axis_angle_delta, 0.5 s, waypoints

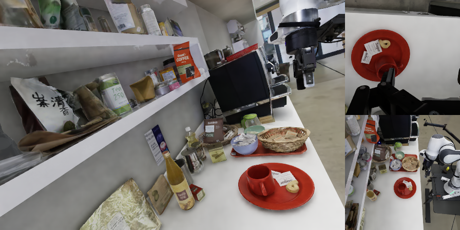R 340 14 371, 11 32 -94, -13 94 30, 89. Camera 391 630 548, 57 -80 -21, -80 -48 -36

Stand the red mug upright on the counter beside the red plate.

position: 4.7 -0.7 -5.6; rotation: -0.87 0.36 -0.33 5.0
